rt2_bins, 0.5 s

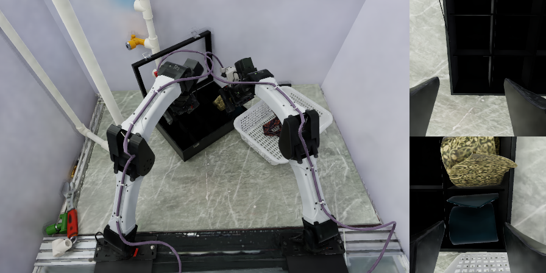R 540 -95 100, 46 33 -83, 59 -81 0, 73. L 423 132 186, 39 30 -87, 59 -81 -1, 80. Camera -141 32 851, 57 0 -82, -2 -100 -2

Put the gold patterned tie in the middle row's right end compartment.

0 128 127 117 128 128 128 41 128 128 128 128 128 128 22
